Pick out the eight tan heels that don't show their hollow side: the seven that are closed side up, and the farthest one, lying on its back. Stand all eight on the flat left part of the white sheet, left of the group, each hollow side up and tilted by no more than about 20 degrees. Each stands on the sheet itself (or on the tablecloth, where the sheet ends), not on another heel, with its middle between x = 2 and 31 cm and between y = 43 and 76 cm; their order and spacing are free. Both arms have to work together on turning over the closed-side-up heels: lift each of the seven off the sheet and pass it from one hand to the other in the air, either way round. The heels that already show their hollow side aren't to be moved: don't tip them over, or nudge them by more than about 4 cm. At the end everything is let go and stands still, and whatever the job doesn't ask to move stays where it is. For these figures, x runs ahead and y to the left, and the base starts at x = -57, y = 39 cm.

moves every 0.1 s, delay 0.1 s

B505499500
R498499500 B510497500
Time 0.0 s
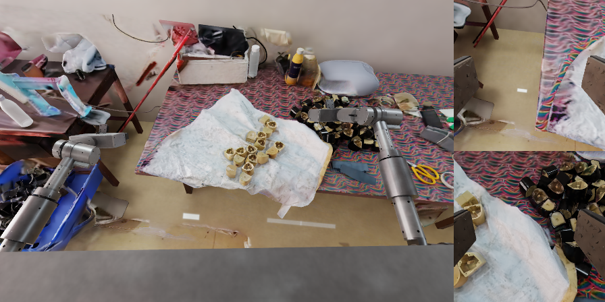C554 R598661416499568573600497505078e607622270 L388672392499569573600498504078e387624246 E500554

R498498500 B514496500
R498499500 B517495500
R498499500 B518494500
B518494500
B518494500
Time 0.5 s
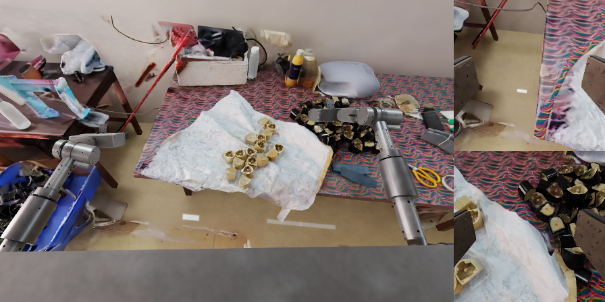C554 R595661414500568573600497504078e603622268 L385672392499569573600498503078e383624246 E500554

B518494500
B518494500
B518494500
B517494500
B517494500
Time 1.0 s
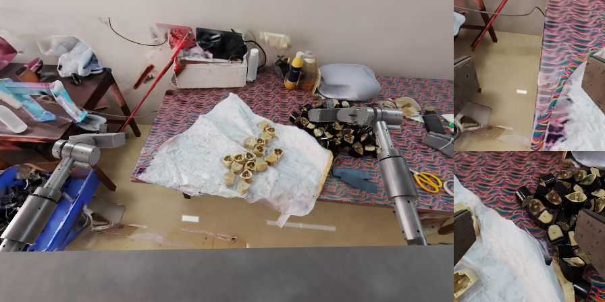C553 R596656419498568573600497505078e606617273 L386667393498569573600498504078e386619247 E500554

B517494500
B518494500
B518494500
B518494500
B518495500
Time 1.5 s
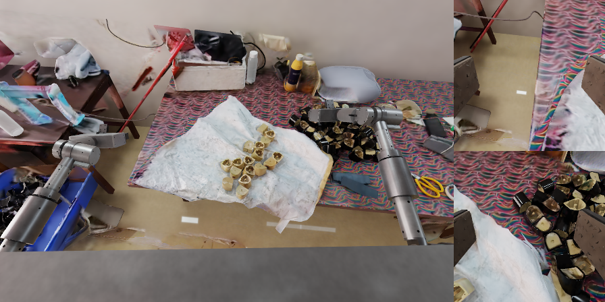C554 R601662414500568573600497504078e609623268 L391672392499569573600498503078e389625246 E500554

B518495500
B518495500
B518494500
B518494500
B518494500
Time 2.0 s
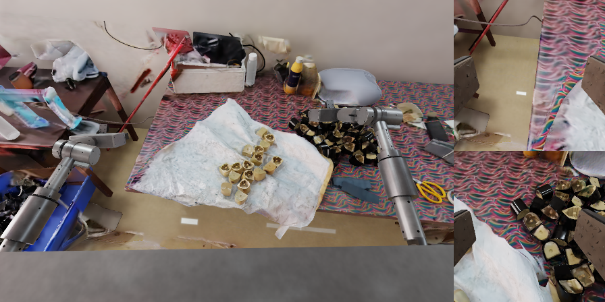C554 R600661418499568573600497504078e609622273 L390672395499569573600498504078e389624248 E500554

B518494500
B517494500
B517494500
B517494500
B518494500
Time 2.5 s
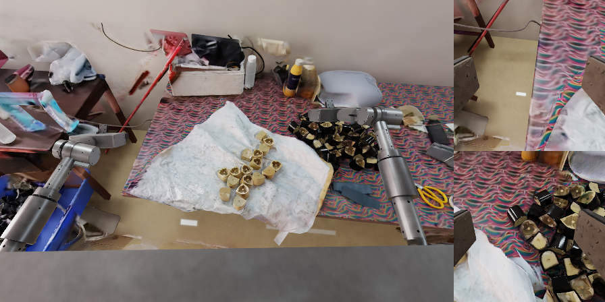C554 R599662416499568573600497504078e607624271 L389673393499569573600498504078e388626246 E500554

B518494500
B518494500
B518494500
B518494500
B518494500
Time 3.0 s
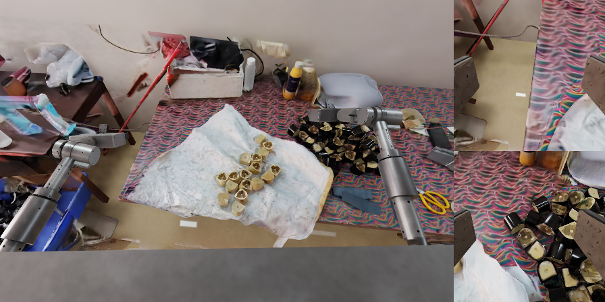C555 R593664413498568573600497506078e604625267 L384675386498569573600498505078e385628240 E500554

B518494500
B518494500
B518494500
B518494500
B518494500
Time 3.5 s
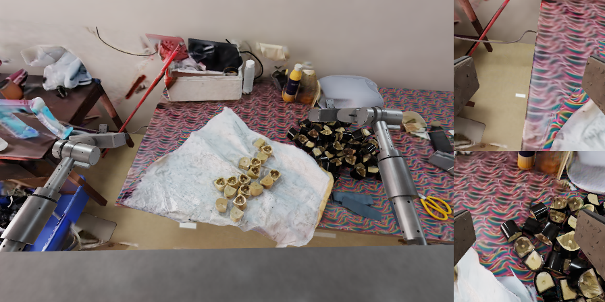C554 R601664416499568573600497505078e610625270 L391674391498569573600498504078e390627245 E500554

B518494500
B517495500
B517495500
B517494500
B518494500
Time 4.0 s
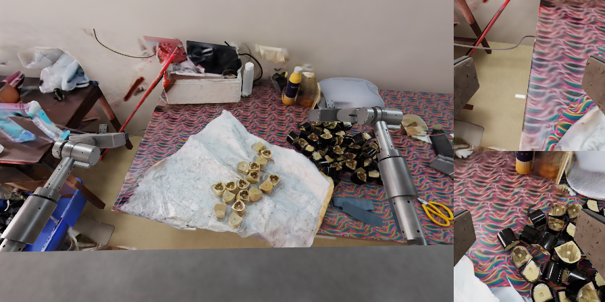C554 R598667418499568573600497505078e607628272 L388678394499569573600498504078e387630247 E500554

B518494500
B518494500
B518494500
B518494500
B518494500
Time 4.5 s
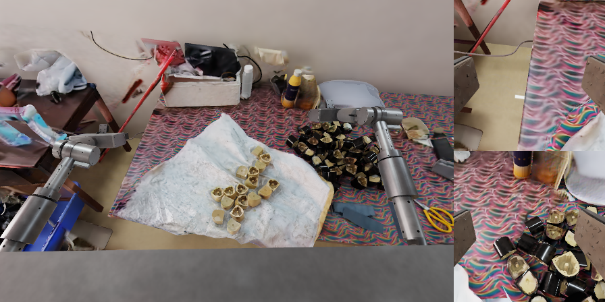C554 R597659420499568573600497505078e606620274 L387670396499569573600498504078e387622249 E500554

B518494500
B513496500
B508497500
hold
hold
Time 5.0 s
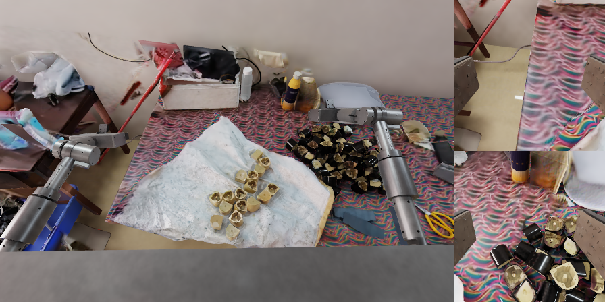C554 R596661415499568573600497504078e604622269 L386672393499569573600498503078e384624247 E500554

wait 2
R492502498497497499500 L507502497498502496500
R485504496494495498500 L515503494495504491500
R477505494492493497500 L522504491494505488500
R472506494491490496500 L527504490493507486500
R469507493491490496500 L529505489493507486500
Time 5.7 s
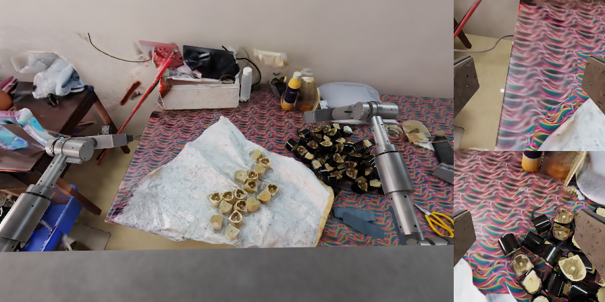C554 R589663412496575566599494513078e603621273 L393673390514573567599483498078e381623248 E500554

R468508493492492496500 L529505489494506486500
R476505495495494498500 L522504491496504490500
R476506494494494498500 L522503491496504491500
R470509492492493497500 L529505489495505488500
R476506495495494497500 L523504492496504490500
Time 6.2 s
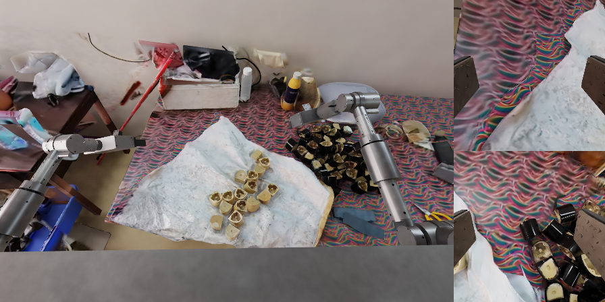C554 R574667408492584553596491528078e600619280 L409675384538573557591461490078e377623250 E500554

R475506495495494497500 L522504491496504490500
R471509493492492497500 L528504489496505488500
R477507494494494498500 L523504491496504490500
R476507495495494498500 L523504491496504490500
R470510493493492497500 L528504489495505488500
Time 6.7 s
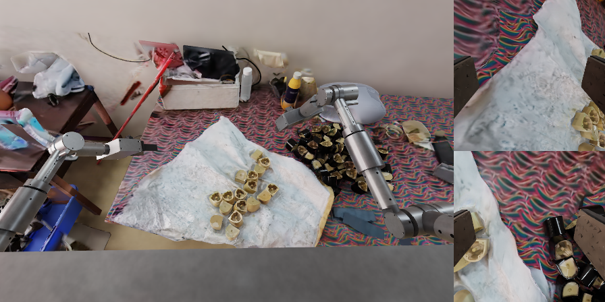C554 R560671405491590543591490540078e595616287 L422678379556568548581443486078e378623252 E500554

R476507495494494497500 L523503492496504490500
R476509494493494497500 L524504491496504489500
R471512493492492497500 L530504489495505486500
R480507496495494498500 L521503492496504491500
R481508496494494497500 L520502493496504490500
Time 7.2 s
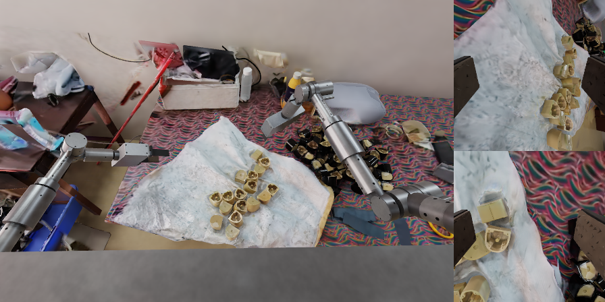C554 R547677401492595529584491553078e588612295 L435681373573557537565426485078e380623256 E500554

R479512494492492496500 L523503491495505487500
R486507497495494498500 L516501495496503491500
R488507498495495498500 L513500497497504491500
R488509498494494497500 L515502494496505490500
R490508497494494498500 L514501495496504491500
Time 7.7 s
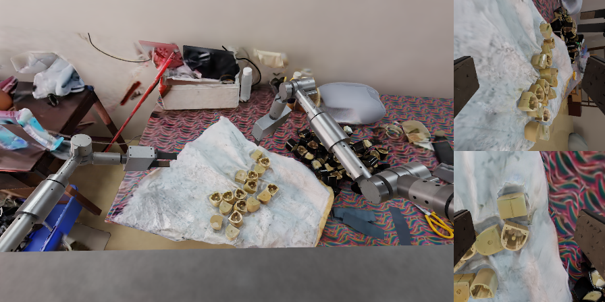C554 R539683398494599516577494563078e582606303 L445682369586544526549414487078e382623263 E500554

R494503499497497499500 L507500499498502495500
R496504500496497498500 L506499500498502494500
R496507499495495498500 L507500497497503492500
R496505499496495498500 L506500498497503493500
R497504499496496499500 L505500499497503494500
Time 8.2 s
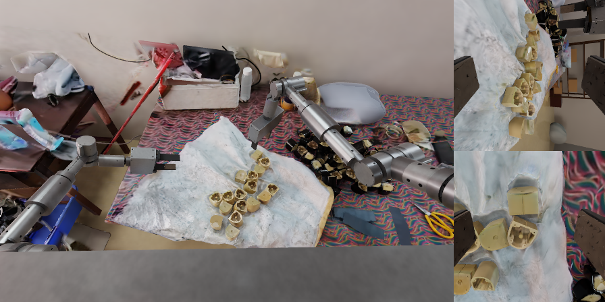C554 R536686396497600507571497571078e578599310 L449683367592533519536407489078e383621270 E500554

R498503500497498499500 L504499500498502496500
R498502501498497499500 L504499500498502495500
R499504500497496499500 L505500499498503493500
R500504500496496498500 L505501498497503494500
R499501501498498499500 L503498501498501496500
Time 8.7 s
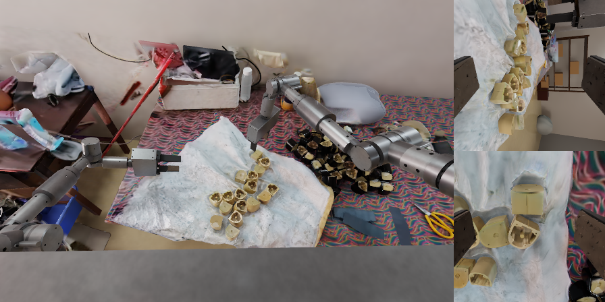C554 R535689396499600500566500575078e575592315 L452683366596524513525403492078e383619279 E500554

hold
hold
hold
hold
R501509500500500500483 L504500500
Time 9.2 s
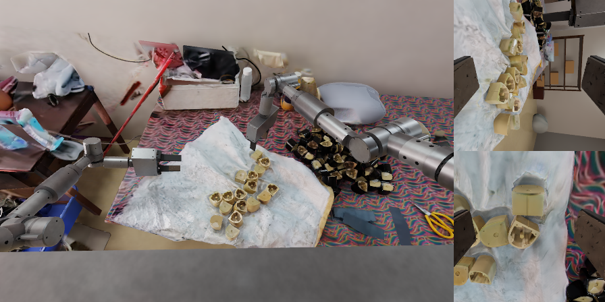C554 R534688397500600500565500576078e573589318 L452683367597522512523403493078e383618281 E500554

R501517500500500500483 L508500499
R501524500499501500495 L509500499
R502529500 L509500499499500499500
R501530501500501500500e496505505 L509503499e504518493
R500530500e497511502 L509503498500500499500e505518493
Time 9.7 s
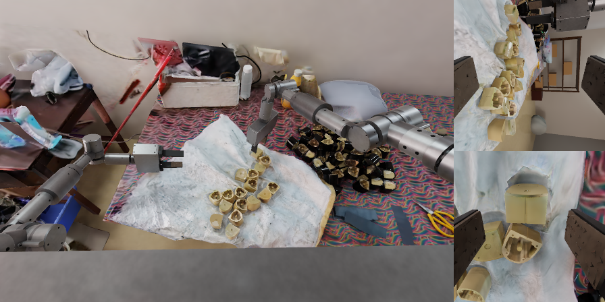C554 R538695393500600499566501575062e574583317 L458676364597520512521403493078e387619275 E500554

R498528499 L509503498499500498500e507519493
R500524501 L509503499e507518494
R500521500 L509502499e507518494
R500519500 L509503499500500499500e507518494
R500516500 L510503499e506517495
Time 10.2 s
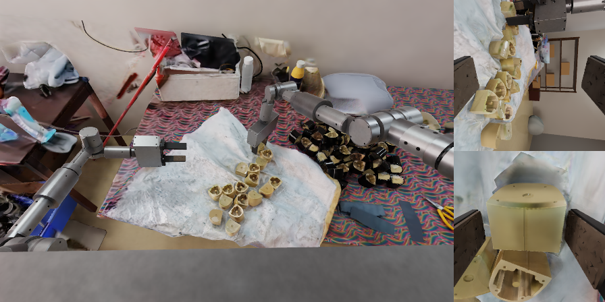C554 R537696397500600498566502575062e572580324 L462664369597518513519402495078e389620274 E500554

R500513500 L510502499499500499500e505508497
R500508500500500500460 L509501499499500498500
R500502501500500499460 L509500499
R500502499500500499460 L510500499499499499500
R499502500500500500460 L510502499
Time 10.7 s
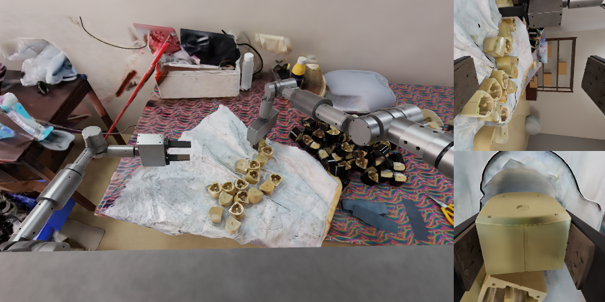C554 R538695399500600501565499576046e574583323 L468662366598516514517402496078e394623270 E500554

R500495499499500500460e504508496 L510500499499500499500
R500486500 L509500499
R500482498 L509500500500500498500
R501478499 L509501500
R500482499501506500490 L510501500499500499500
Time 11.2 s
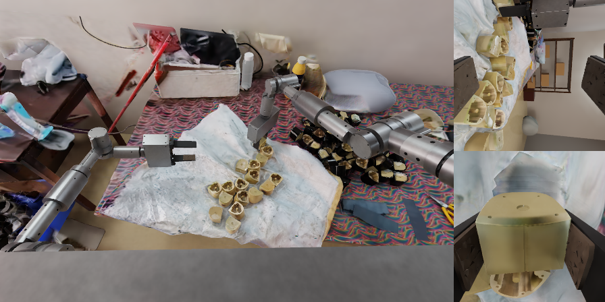C554 R538690397500600498566501575046e577589319 L473662366598515514515401497078e396624269 E500554

R500487497501511500490 L509500499
R499490494500514500490 L509500499499500499500
R498491494500517500490e496506491 L509500500
R497492492500517500490e494507490 L510500500499500498500
R496493490499517500490 L510500499
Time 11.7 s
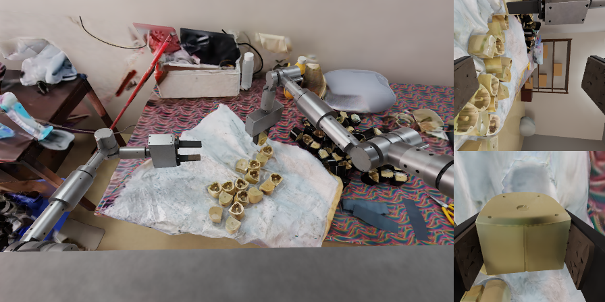C554 R537682395500600500582500557046e578595315 L478662365598513514513401499078e399624270 E500554

R496494490500518500490 L510500499
R496494490500518500490 L509500499500500499500
R495496489500517500490 L509500500499499498500
R495496489500517500490 L510500500
R495496488500518500490 L510500499
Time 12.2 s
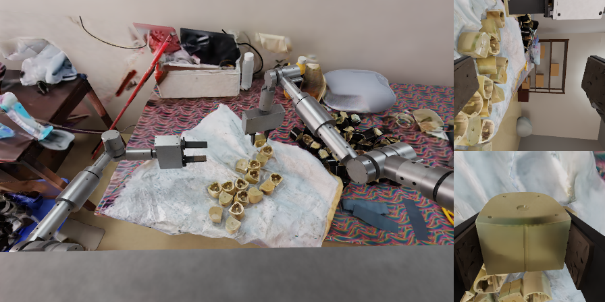C554 R534678390500600500597500525046e576599310 L483662365598511514511401500078e401623270 E500554

R495497489500518500490 L509501499499500499500
R495497489500517500490 L509501499
R495496489500517500490 L510500500499500498500
R495497488500517500490 L510500500
R495497489500518500490 L510500499
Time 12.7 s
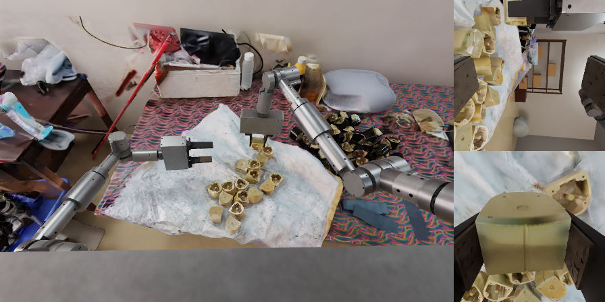C554 R532676384500600500600500491046e574603304 L488662365599509514509400501078e404623271 E500554

R494497489500518500490 L509500499500500499500
R494497488500517500490 L509500499499500498500e500498503
R494497488500517500490 L510500499e499498503
R494497489500517500490 L509501500
R494497489500517500490 L509500500499500499500
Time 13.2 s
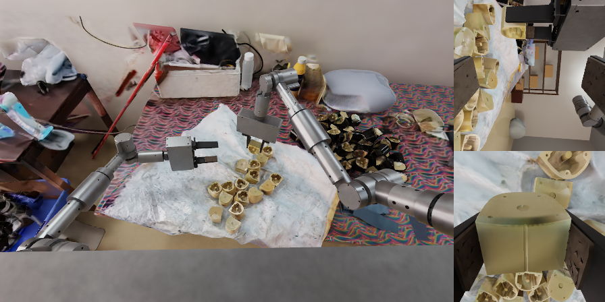C554 R529674378500600500590500457046e571606298 L493662365599507514506400503078e405623271 E500554

R494497489500518500490 L509500499
R494496490500518500490 L510500499499500498500
R494496490500517500490 L509500500
R493496490500517500490 L509500500
R493496489500518500490 L510500499500499499500
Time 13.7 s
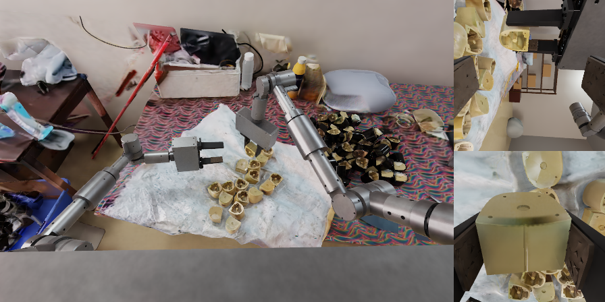C554 R526671373500600500570500429046e567608293 L498662364599505514504400504078e407622273 E500554

R492495490500517500490 L510500499499499498500
R492495491500517500490 L509501499e499497505
R492494492500518500490e499501496 L511500500e499497506
R493493492500516500490e501501498 L512501499500500499500
R496496496500509500490 L508501499
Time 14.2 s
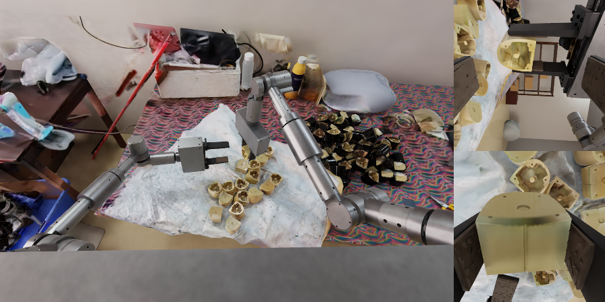C554 R522668368501600500542500409046e563608289 L503662364599503515502400505078e408622273 E500554

R496497497500508500490 L507500500
R496495497500510500490 L507500500499500499500
R496495498500509500490 L506500500
R497497498500507500490e506500503 L506500499
R497497499500506500490e508501504 L505500499
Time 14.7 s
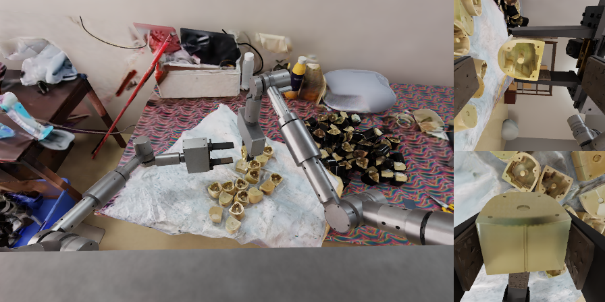C554 R521666366501600499525499403046e562608288 L507662364599502515501400506078e410622275 E500554

R498496500500507500490 L505500500e498497504
R497496499500507500490 L506500500e497497505
R498497500500505500490 L504501499
hold
Re506501502
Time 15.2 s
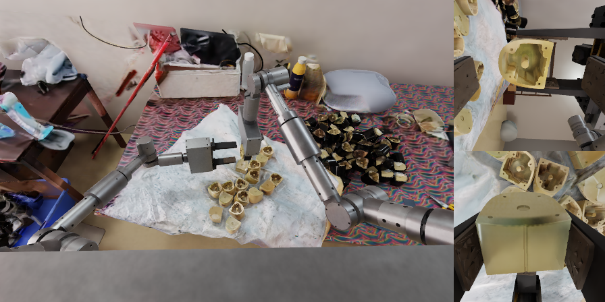C554 R519665365501600499515499401046e563608289 L510661364599501515500400506078e410621275 E500554

Re506501502
hold
hold
hold
hold
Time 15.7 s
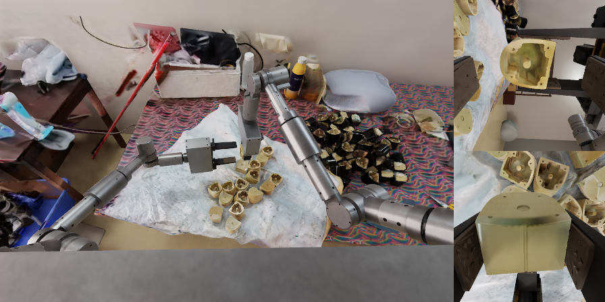C554 R519664365501600500514499401046e563608290 L510661364599501515500400506078e410621275 E500554

L507502501503499503484
L514503501507499507484
L517502501505500504495
L518500502
Re508502504 L515499502
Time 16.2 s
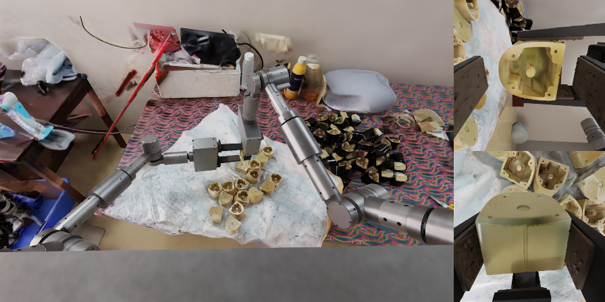C554 R519664365501600500515500401046e564608290 L515663365599506516506400500064e412621275 E500554

Re509503504 L511500502
L506500501500500500460
L502500500500500500460e495500502
L501501500500500500460e494500502
L499501501499500500460
